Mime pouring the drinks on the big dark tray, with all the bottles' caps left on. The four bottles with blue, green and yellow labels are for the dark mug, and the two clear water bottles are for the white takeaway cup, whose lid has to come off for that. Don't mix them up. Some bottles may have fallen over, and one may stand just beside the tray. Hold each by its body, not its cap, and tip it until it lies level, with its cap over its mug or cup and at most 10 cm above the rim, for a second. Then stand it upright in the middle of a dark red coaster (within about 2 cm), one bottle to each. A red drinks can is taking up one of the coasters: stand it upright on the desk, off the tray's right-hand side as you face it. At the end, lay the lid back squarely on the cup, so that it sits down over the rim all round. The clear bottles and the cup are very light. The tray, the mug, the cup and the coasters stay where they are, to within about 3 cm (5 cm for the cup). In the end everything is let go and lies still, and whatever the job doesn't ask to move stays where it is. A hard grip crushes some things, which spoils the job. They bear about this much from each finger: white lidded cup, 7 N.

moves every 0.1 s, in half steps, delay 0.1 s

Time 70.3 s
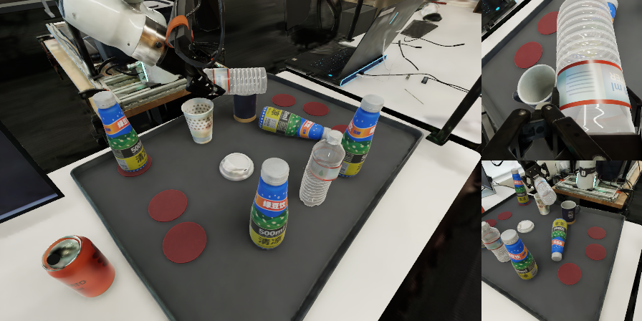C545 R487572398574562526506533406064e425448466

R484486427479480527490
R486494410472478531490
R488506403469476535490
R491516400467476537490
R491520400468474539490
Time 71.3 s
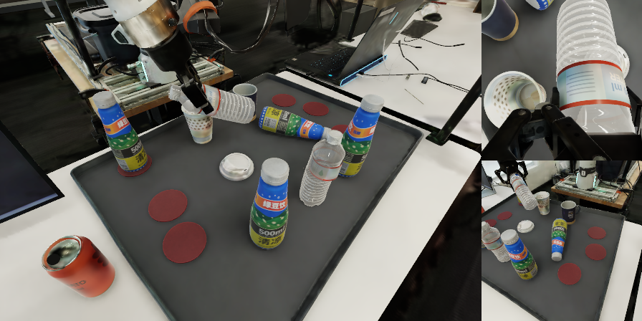C545 R478571369533592519530508405064e431451459

R492512396465474536490
R494512397464474534490
R492510398466474533490
R492508398466472533490
R492508398466472533490
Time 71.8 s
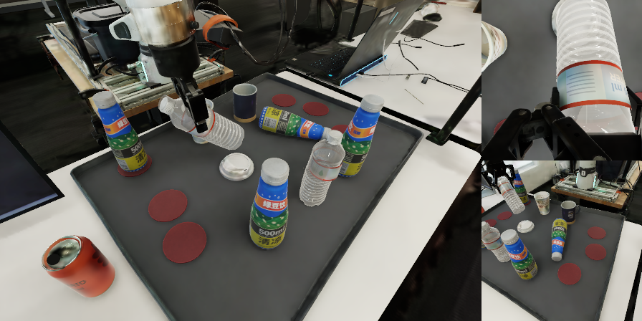C545 R474573352508600503545499411064e437455453

R492508398466472533490
R495508399466472533490
R495508399466470533490
R497506399466470533490
R497506399466470533490
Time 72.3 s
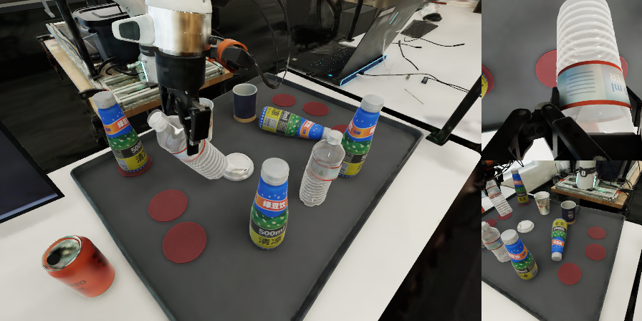C545 R469574335486598483561495421064e443460448

R497506401466468533490
R497506401466468533490
R500508402466468533490
R500508404466468533490
R508506431476476524490
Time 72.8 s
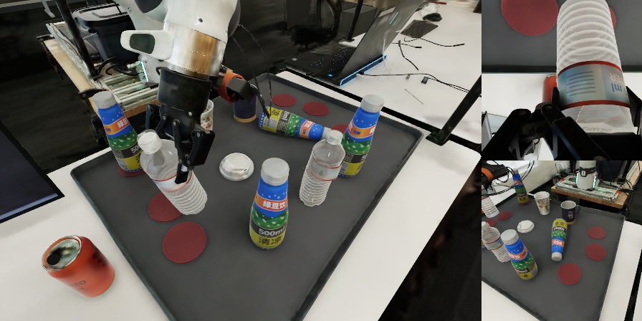C545 R464575318469587461575497434064e450466444

R513522446479478521490
R516530456482480516490
R518530463483482513490
R519534473488486508490
R520532484493488504490
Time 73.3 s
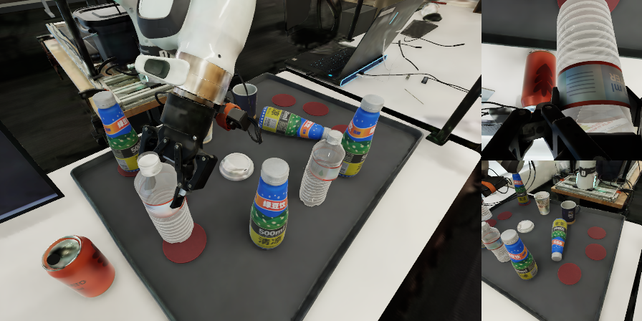C545 R462579309463577448582501442064e457473441

R522526489494490502490
R521520494496492499490
R521516494495494497490
R522516496497494497490
R522516496497494497490
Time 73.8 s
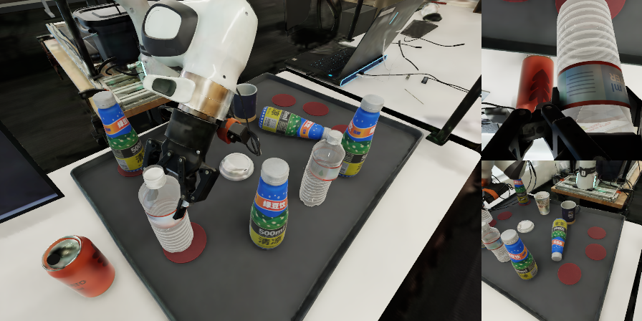C545 R462585308462575447582502443064e460477439

R522518496497492497490
R522512496497492497490
R520506496498492499490
R520500496498494499490
R520498498497494497490
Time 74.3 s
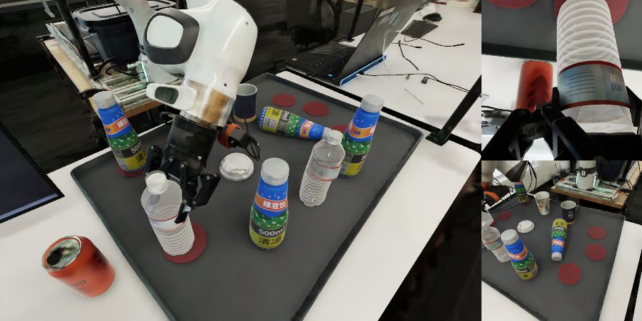C545 R462587308462575446583502444064e461479438

R520498498497494497490
R518498499497494497490
R517500501
R511500503
R506502505
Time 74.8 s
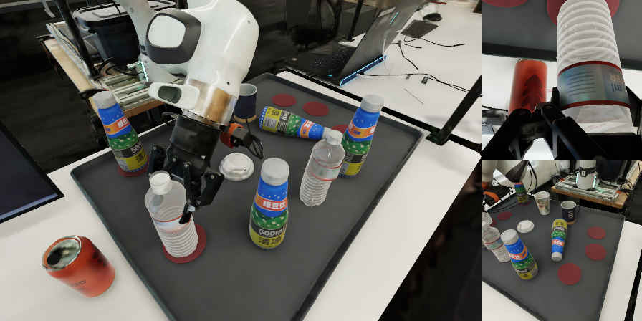C545 R465587307464575444584500445064e461479438

R499502504
R497502505
R495502506
R497500505
hold
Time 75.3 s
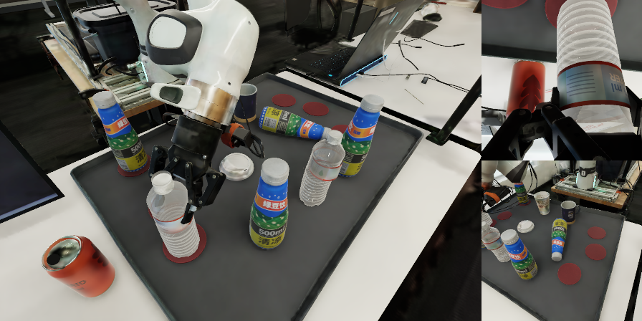C545 R465587307464575444584500446064e462479439

hold
hold
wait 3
R501498502500500500525
R501498502500500500525
R501498502500500500525
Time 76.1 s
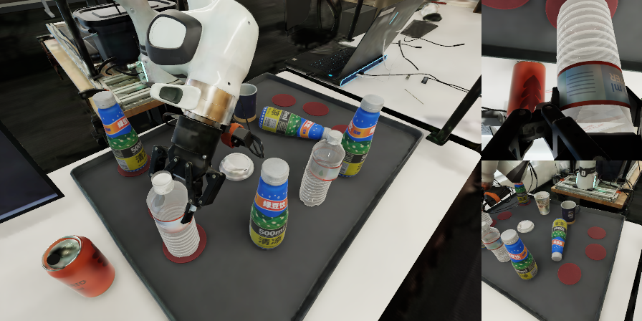C545 R465587307464575444584500446067e462479439

R501498502500500500518
R498500501502500499509
hold
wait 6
R518466526
R536430552
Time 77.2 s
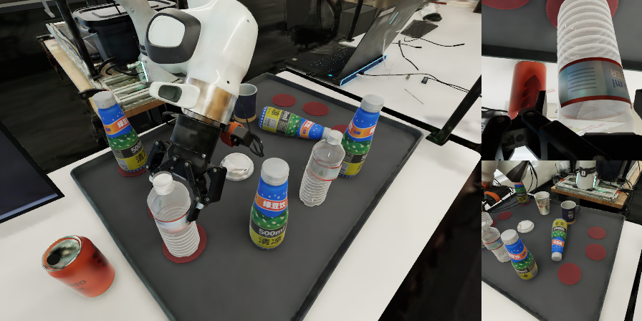C545 R465587307464575444584499446088e461478440

R548412569501488502500
R549408579501478504500
R546430576500464506500
R542454565499456504500
R549476552497448503500
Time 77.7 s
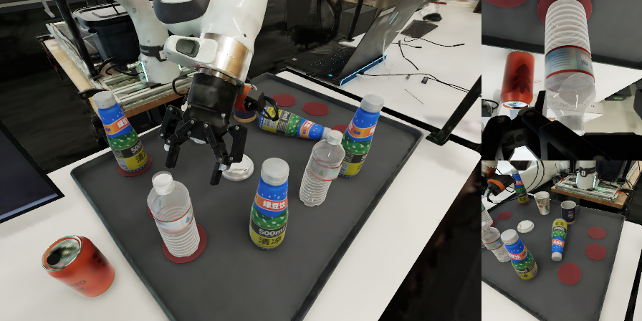C545 R475574316472575440590499456088e459468448

R555490544497446503500
R562494538497444503500
R571494535497444503500
R578492531495442504500
R581490528495442504500
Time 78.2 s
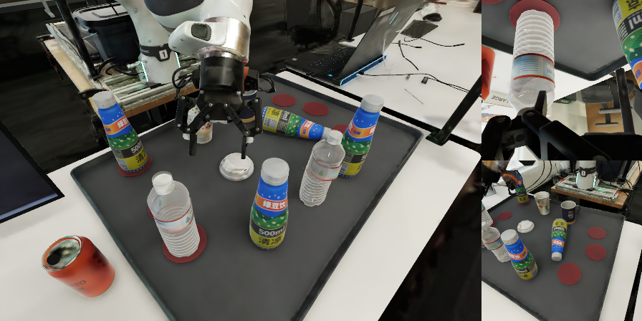C545 R488572323495574433599498489088e456464452

R578492523495448506500
R569496515495456506500
R559498509495464506500
R547502503495474506500
R535512492497482505500
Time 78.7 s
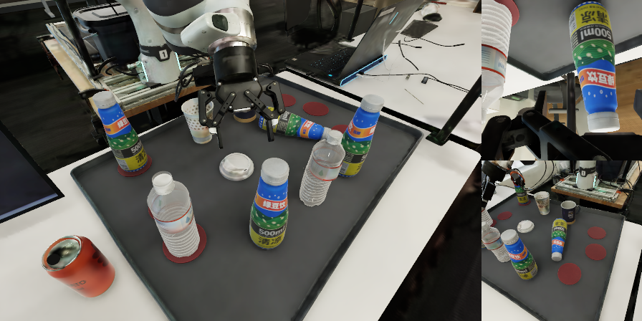C545 R500569328514573433598497517088e457464453

R530518481497488505500
R524522474497490503500
R518524470497492503500
R518524470497492503500
R519524471497492503500
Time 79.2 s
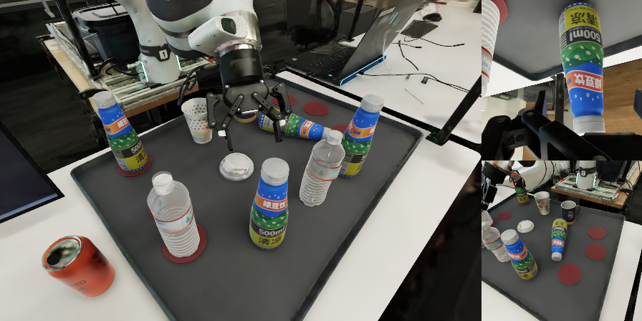C545 R504571328516573434597498522088e457465451

R519524471497492503500
R517522474496494501500
R514518477498494501500
R513514479
R509510481
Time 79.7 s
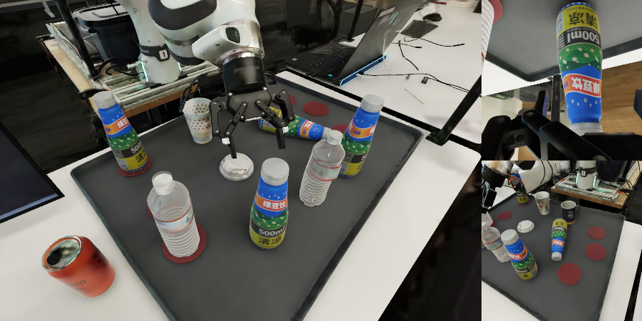C545 R505573326518573434597499525088e459468449

R507508483
R508510485
R509510489
R506510492
R505506494
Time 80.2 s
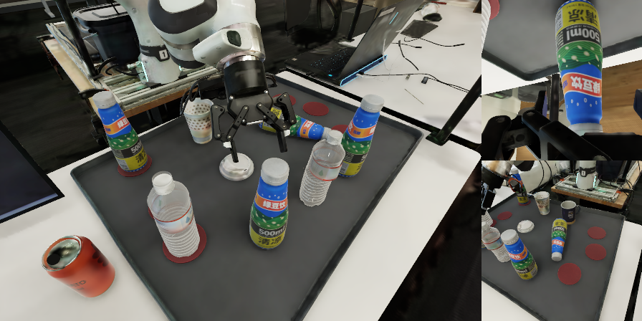C545 R506574324518572433597499526088e459469447

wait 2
R499496502
R497496503
R497498505
R497498505
R497498505
R497498503
R497496503
R497496503
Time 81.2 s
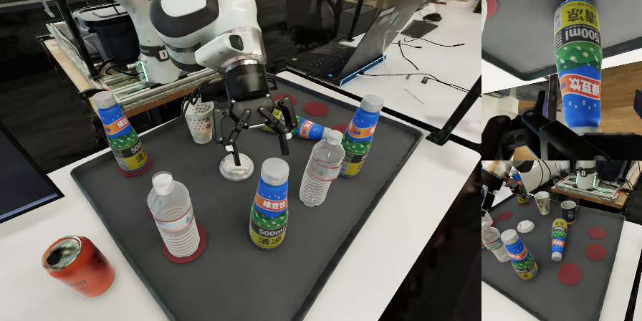C545 R507575323519572433596500527088e460471446

R503518482
R508540464
R514556448
R514554448
R517556447
R520550450
R522544454
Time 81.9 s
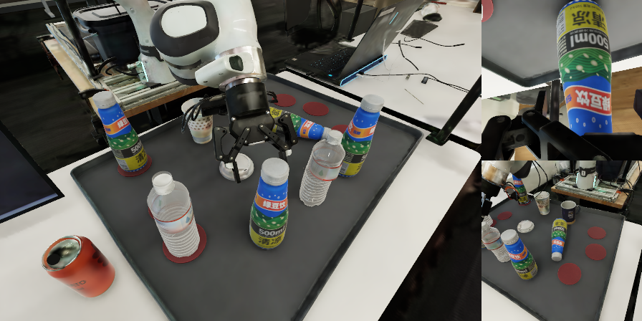C545 R507581318519573434597499526088e460476441

R520540456
R516534462
R512530465
R512528469
R510528472
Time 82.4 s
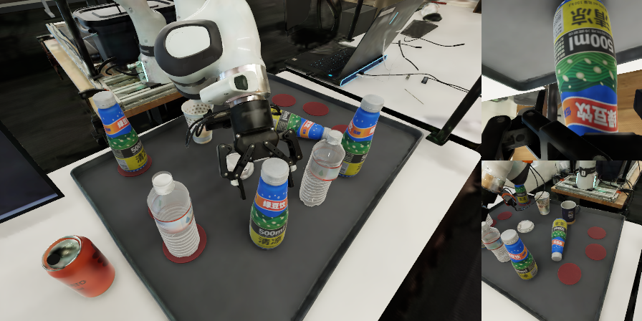C545 R509586313520572434596498527088e460481436

R508528472
R509528474
R506524477
R505520482
R504518486
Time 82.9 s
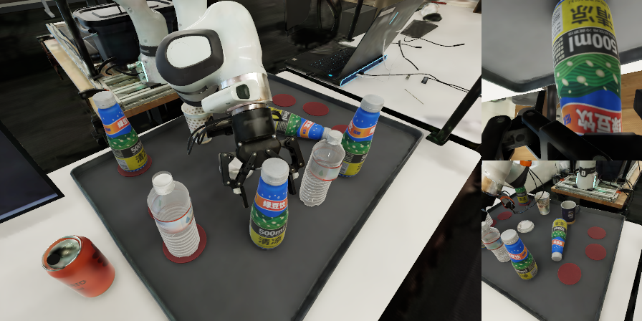C545 R510588311521572434596498527088e460484433

R505516488
R503516489
R503514491
R502510493
R501504496
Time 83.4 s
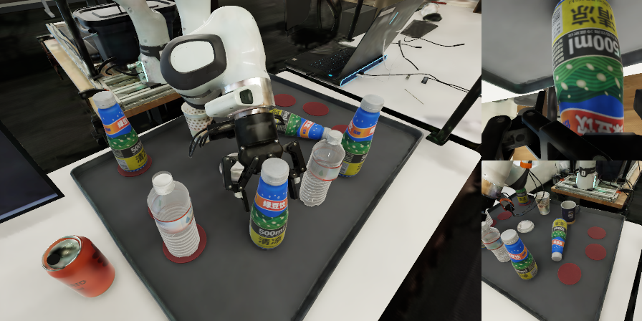C545 R511590310519572434596499526088e460485433

hold
hold
hold
hold
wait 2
R499500502500500500460
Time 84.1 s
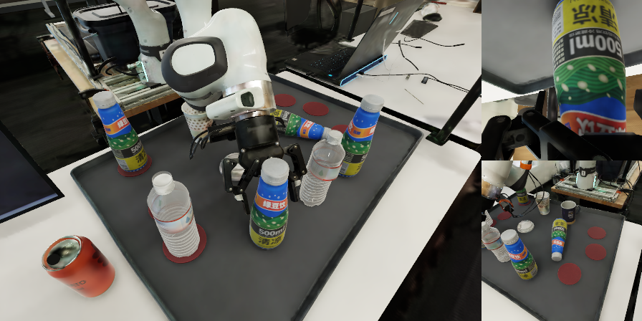C545 R511590309519572433596499526088e461486432

R499500502500500500460
R499500502500500500460
R499500502500500500460
R499500502500500500460
R499500502500500500460
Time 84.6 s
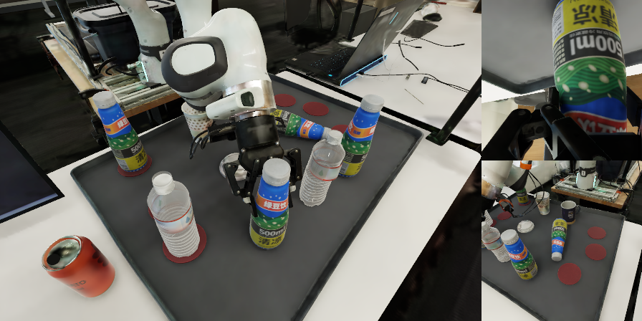C545 R511590309519572433596499526064e460486432

R499500502500500500460
R499500502500500500460
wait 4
R497452505501500502490
R498404507501500504490
R491368534501496516490
R483342562502492529490
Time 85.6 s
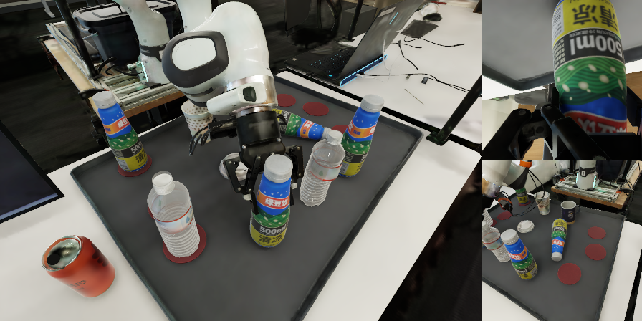C545 R511586309517572433596501526064e458483434

R474362587504490534490
R471392605507490536490
R465430613507490536490
R459452613507490536490
R458464611505490536490
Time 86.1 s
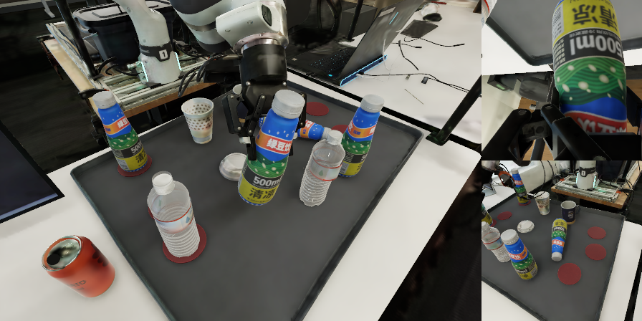C545 R509566321506575435593519531064e449465445

R459466608503490537490
R461466606501490537490
R462464603501488537490
R462464601501488537490
R461464599499488538490
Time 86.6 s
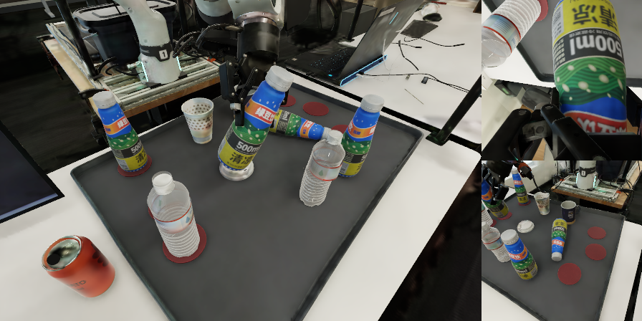C545 R503564340493578437584538538064e445456457

R460464598499488540490
R462466597498488540490
R464466594497486539490
R463466593497486539490
R463466591497486539490
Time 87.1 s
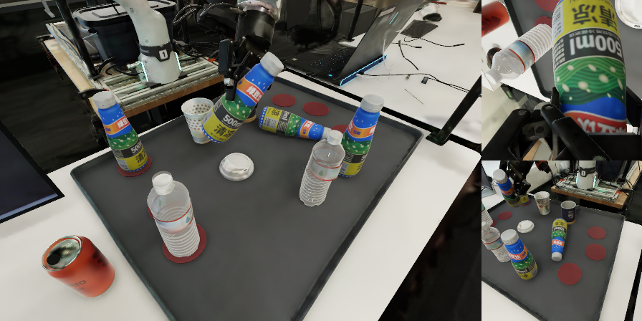C545 R497564359478576439570556544064e440450467

R464466588498486540490
R466466588498486540490
R469468585495486539490
R469470585495486539490
R469472585497484539490
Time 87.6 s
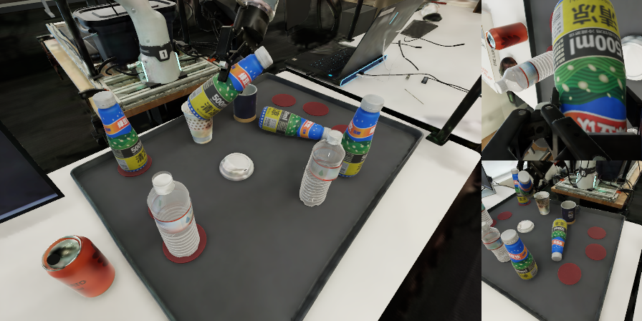C545 R490564377464570438551570550064e436447474

R470472582497484539490
R470474582497486539490
R472478581498486540490
R475482583498488540490
R475490583499488540490
